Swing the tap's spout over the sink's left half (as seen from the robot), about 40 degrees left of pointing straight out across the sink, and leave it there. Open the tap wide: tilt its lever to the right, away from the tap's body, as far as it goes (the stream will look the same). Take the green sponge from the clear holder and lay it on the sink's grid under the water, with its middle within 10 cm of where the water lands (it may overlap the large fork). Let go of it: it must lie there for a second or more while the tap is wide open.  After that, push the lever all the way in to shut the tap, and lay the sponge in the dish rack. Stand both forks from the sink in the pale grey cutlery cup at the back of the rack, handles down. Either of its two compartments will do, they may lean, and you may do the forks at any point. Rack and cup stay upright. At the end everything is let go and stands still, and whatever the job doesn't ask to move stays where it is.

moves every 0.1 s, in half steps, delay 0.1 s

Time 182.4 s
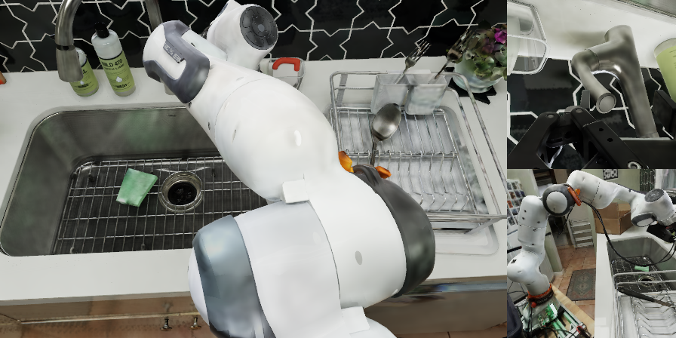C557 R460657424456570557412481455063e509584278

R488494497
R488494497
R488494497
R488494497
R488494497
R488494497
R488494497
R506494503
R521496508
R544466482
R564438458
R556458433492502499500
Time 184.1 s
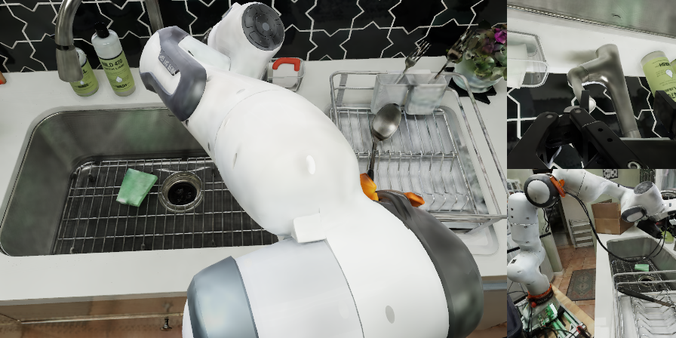C557 R463653409459575553410479461068e510575266

R496560478490512495500
R496558480490512495500
R496558480491514493500
R488566475489516493500
R491548485493512493500
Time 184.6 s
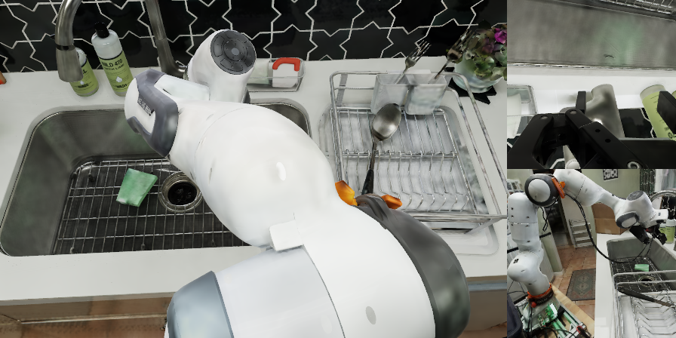C557 R457665399466581547407479470071e507575264

R487552485492512495507
R487556485490512495507
R484568478489514493506
R489554491493510493500
R485558491491512493500
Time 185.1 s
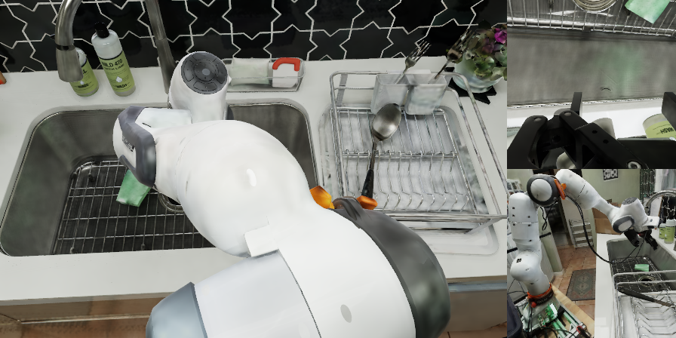C557 R452676390473587542404480479078e503575263

R481564492490512495500
R477576488489514493500
R482564498490510495500
R478568498489510493506
R476572500489512493506
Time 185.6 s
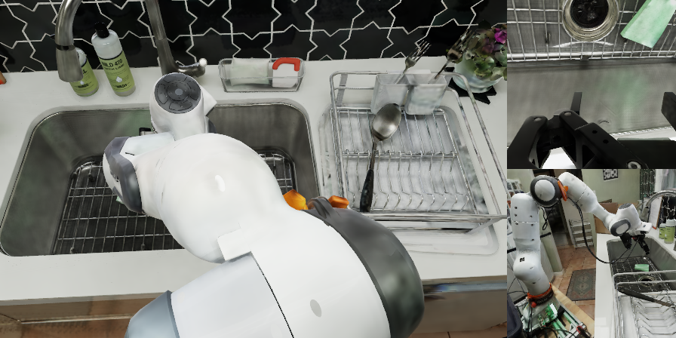C557 R447685383477590537403481487078e499576263

R470580493485514491505
R476566502489510493500
R469568505487510493500
R465572509487512493500
R459580510485514491500
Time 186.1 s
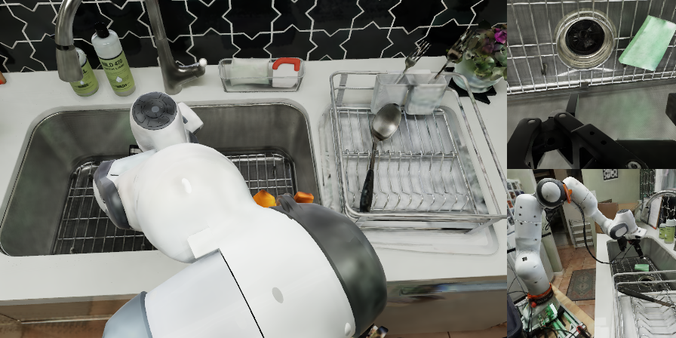C557 R441696376483593531402483496084e494578265

R466564519489508493500
R458568524487508493500
R453572528485510491500
R445580527483514490500
R455566532489510491500
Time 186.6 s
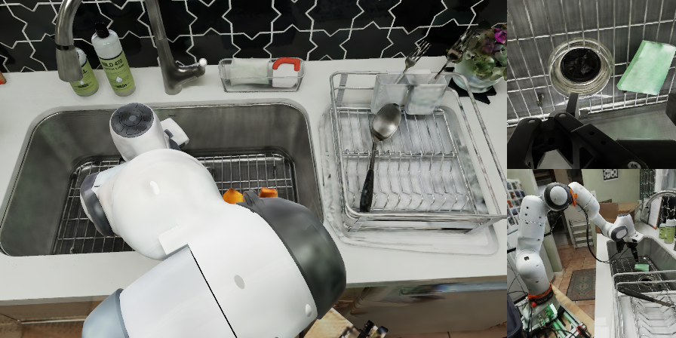C557 R434706371487596523401486505084e488583268

R451572534489510491500
R447576535487510491500
R439584535485512491500
R450568538489508493500
R446574539489508493500
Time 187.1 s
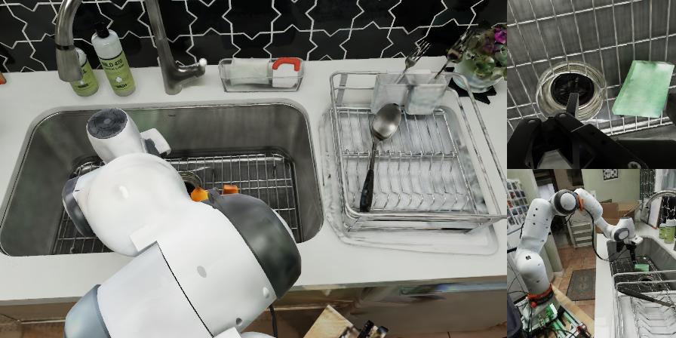C557 R423717370493599515402491515084e480592273

R442578537487510493500
R437582534485512493500
R445572535486508495500
R447570533488508495500
R453566532488506497500
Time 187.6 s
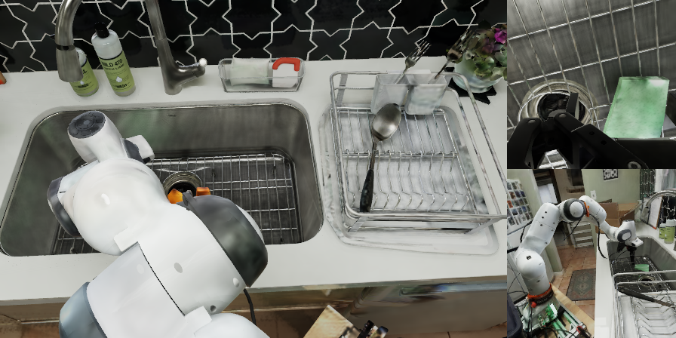C557 R416725370498600509402496521084e473601277

R455560530488506499500
R459556526490506499500
R462552525490506501500
R466546521490504501500
R470544519490504501500
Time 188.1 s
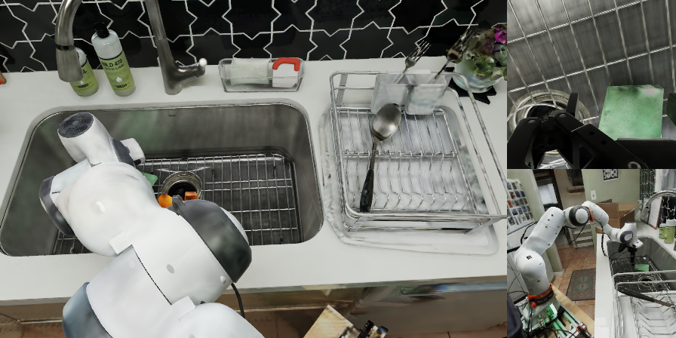C557 R410731371501600505403499525084e469610280

R472542520492502501500
R472542518492502503500
R472542516492502503500
R477538514492502503500
R483534514492502503500
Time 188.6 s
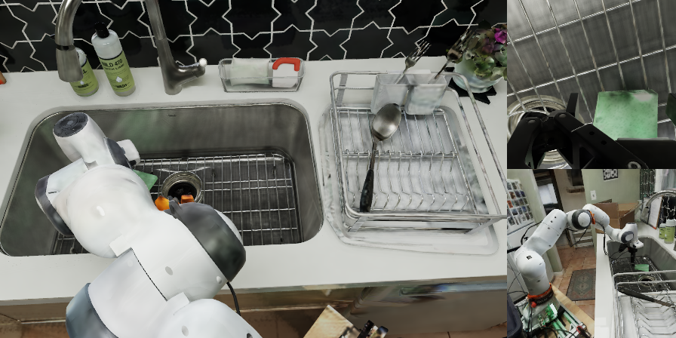C557 R407734372502600503404501527084e468615282

R485530515494502503500
R487528515494500503500
R489526513494500503500
R491528511494500503500
R491524515496498504500
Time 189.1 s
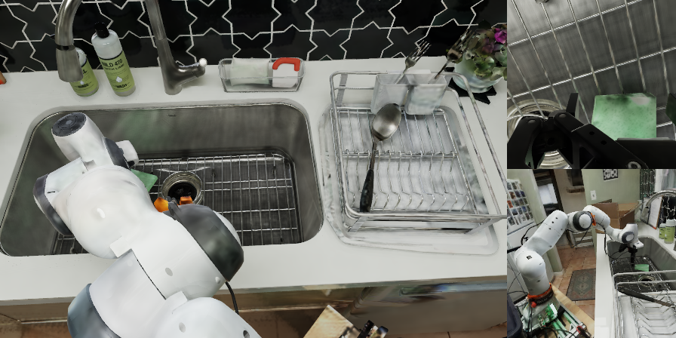C557 R406735371502600501404502528084e467617283

R490514519
R488500521501496506500
R486488517501496506500
R489484509
R492486503
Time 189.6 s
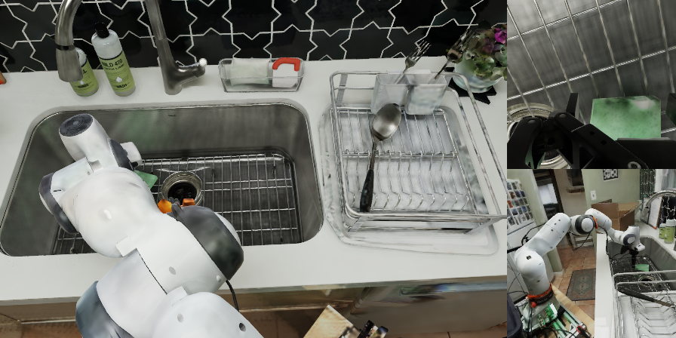C557 R406739374500600500404500527084e467622284

R498492498
R501498494
R505500492
R505500494
R507500495
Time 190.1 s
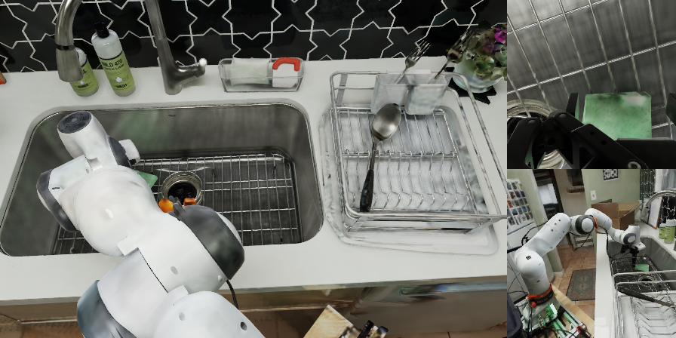C557 R405738374500600500404500527084e467622285

R507500495
R507500495
R504498496
R504498496
R502496498
R502496498
R502494498
R502494500
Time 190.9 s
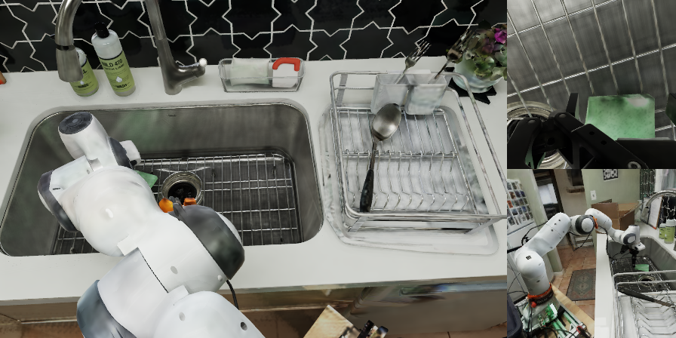C557 R405738373500600499404500527084e467622285

R500496500
hold
hold
hold
hold
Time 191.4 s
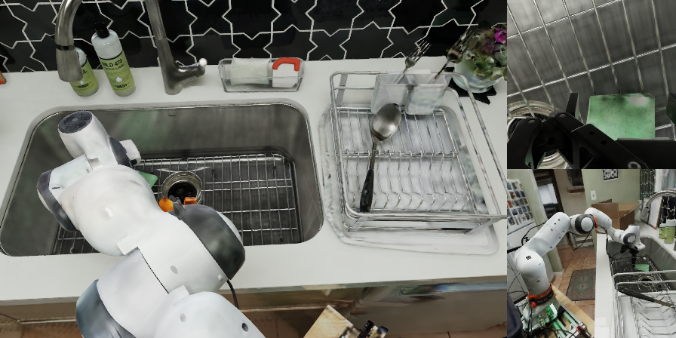C557 R406737373500600499404500527084e467621284

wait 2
R496524500
R494544495502498500500
R492550495
R494550501
R495546512
R498534524
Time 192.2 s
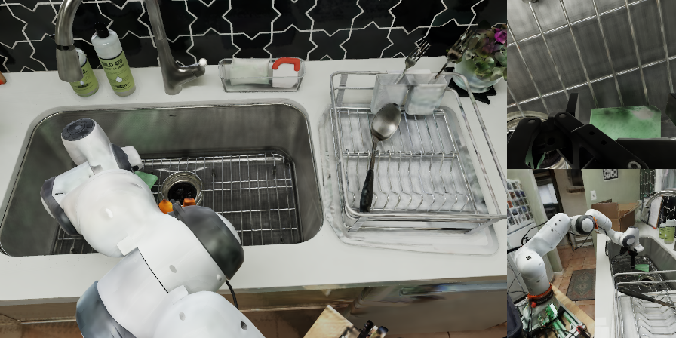C557 R405742371500600499404500527084e467622285

R499522534
R498514540
R498512544
R498512542
R499514538
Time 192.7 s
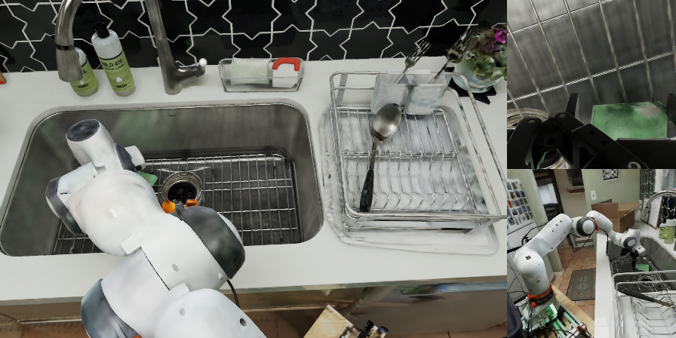C557 R406744374499600500404499527084e467625286

R499516534
R500516526
R498514520
R497512516498498496495
R497512512498498496495
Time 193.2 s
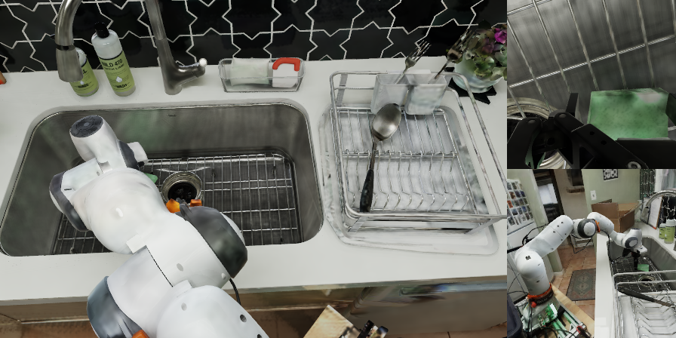C557 R407744377499600501404499527084e468627287

R497510512498498496487
R499510512498498496491
R497508514500498498492
R496502518
R494494518
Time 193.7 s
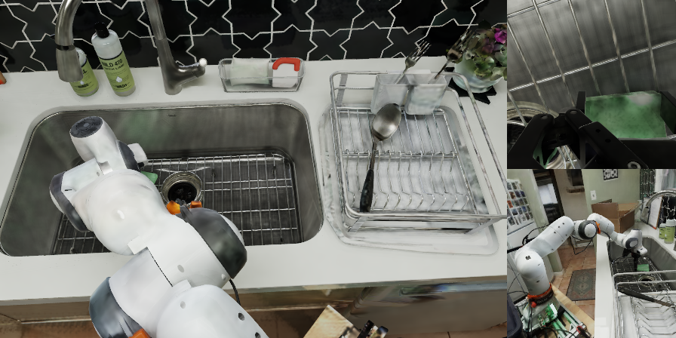C557 R407746377500600499403500526071e468629288

R494490518
R494490518
R494492518
R495492514
R497494510
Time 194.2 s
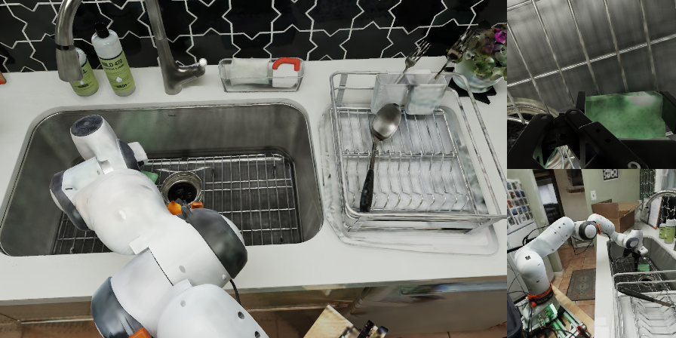C557 R407746378500600499403500526071e468630288

R498496504
hold
hold
hold
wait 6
R500480496498500500487
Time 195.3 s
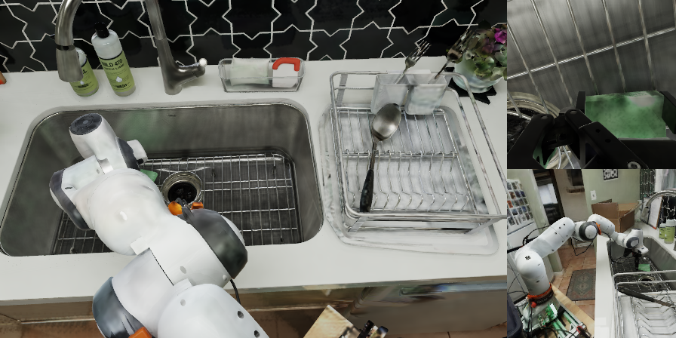C557 R406745379500600500403500525071e468631288

R500460496498500500487
R508436497500500500471
R516418497500500500475
R545418486498502498475
R571426472498500498475
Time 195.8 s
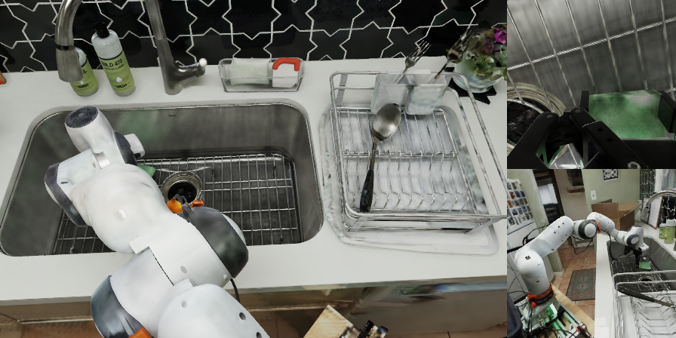C557 R406737381500600501403499526064e469626287

R592436460
R578454459
R588438456
R597420453
R609396450500496504490
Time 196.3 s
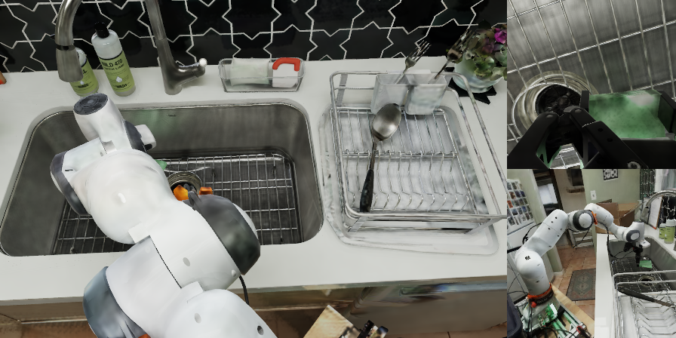C557 R418729378502600499403502526064e473613285

R617378448502494504490
R617370446502494504490
R618370442502492504490
R614372438502492504490
R614376436500492504490
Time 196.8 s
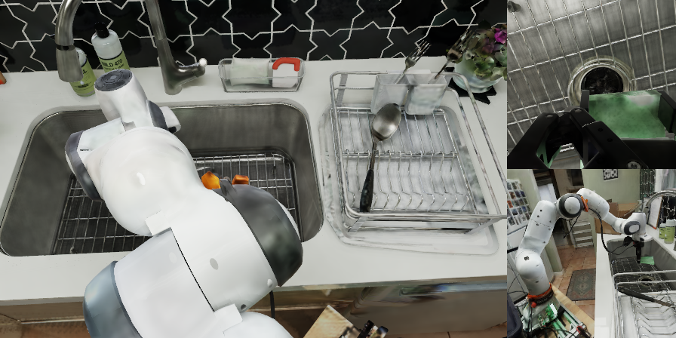C557 R436709375502600500403502523064e483593277

R614378436500494504490
R614380438500494502490
R614382440500492502490
R612384442500492502490
R614386444500492504490
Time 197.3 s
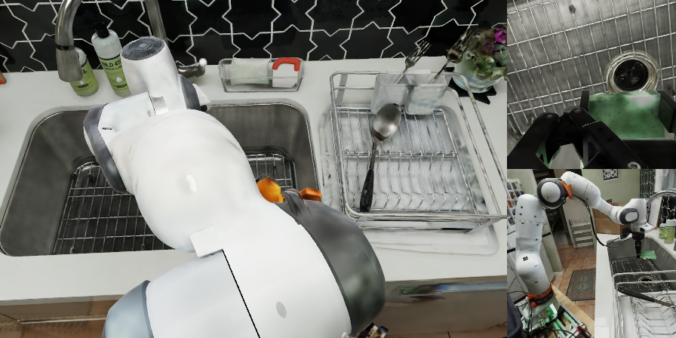C557 R456687369502600500402502520064e496578265

R615390446500492504490
R619394449500492504490
R619398451500492504490
R619402453502492504490
R619406455502492504490
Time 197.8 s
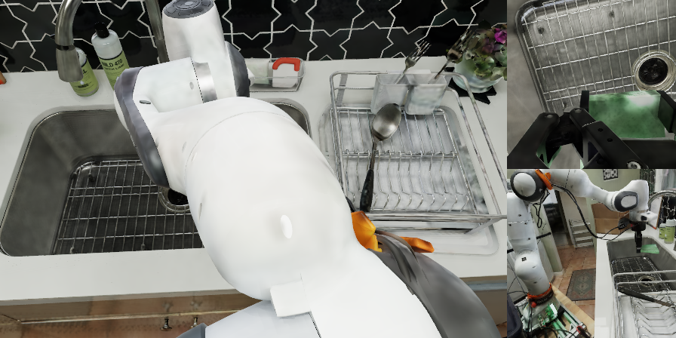C557 R478666364502600499401502517064e507570253

R620410457502492502490
R622414459502492502490
R624418463502492502490
R624422465502492504490
R613434470504492504490
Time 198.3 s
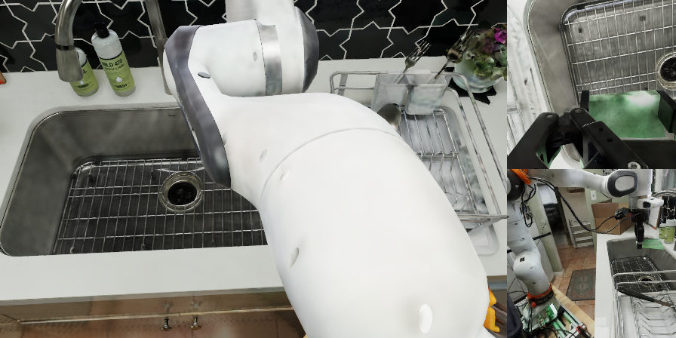C557 R504648359501600498401502514064e517566241

R601444475504492502490
R588452480504492502490
R558468485502494500490
R559472489
R567474492502494500490
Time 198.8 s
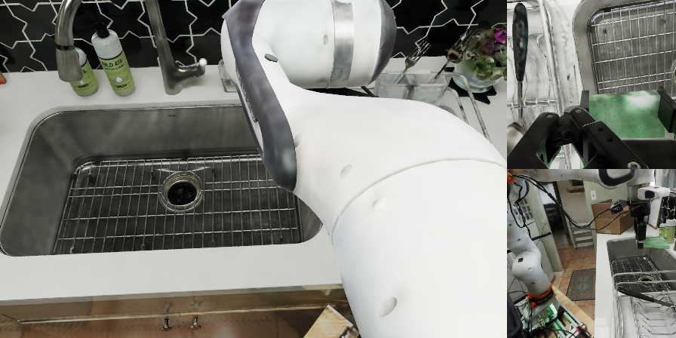C557 R520640355500600499401501512064e521565236

R581470493502494500490
R565474494502494502490
R569476492502494502490
R573480493502494502490
R585482492504494500490
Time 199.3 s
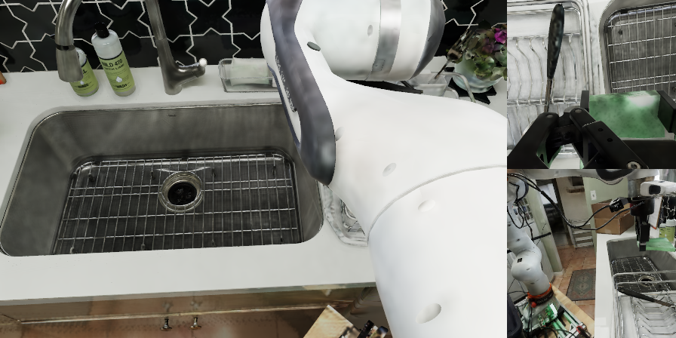C557 R533637354501600498400501510064e523565235

R567484494504494500490
R569488494502494500490
R573492495502494500490
R585494496502494500490
R568496498502494500490
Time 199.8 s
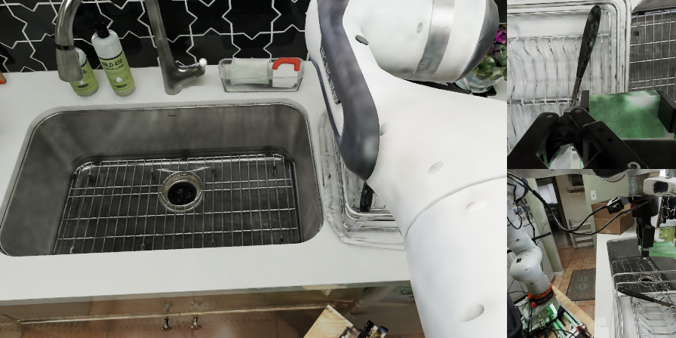C557 R547635352500600499400500508064e525565234

R572500501502494500490
R576506505502494500490
R588510508502494500490
R569510510
R573512513
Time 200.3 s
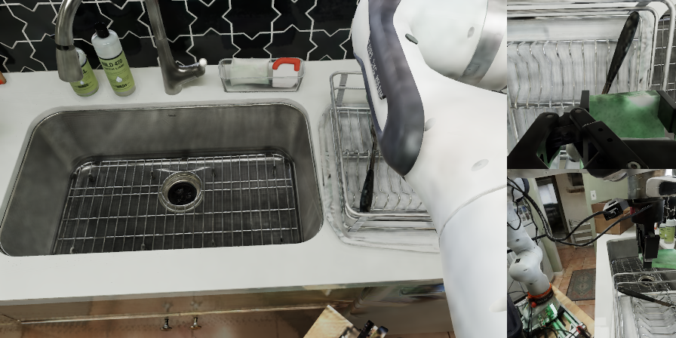C557 R562636349500600498400500506064e526565235

R575512517504494500490
R585514518506494503490
R566512520506496503490
R564528524508496503490
R562542526508496501490
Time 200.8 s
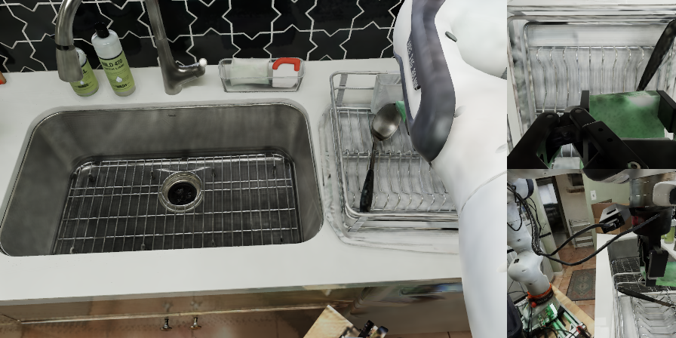C557 R576638346501600497400501504064e527566239

R568556524508496501490
R556576523508496503490
R540592522508498503490
R524604520508498503490
R510580519508498503490
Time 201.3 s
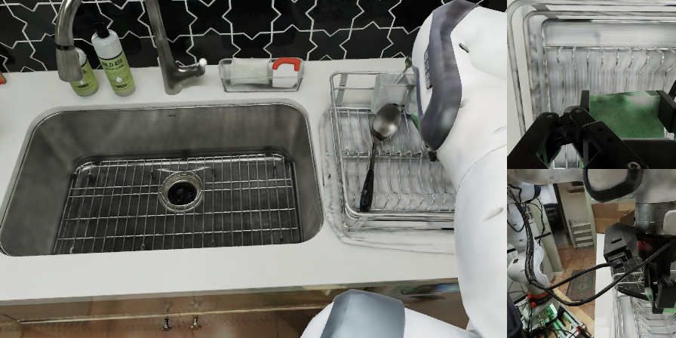C557 R586649347501600496400501503064e527567245

R505578516508498503490
R501572516510498503490
R501570514510500503490
R501568512510500503490
R501554512510500503490
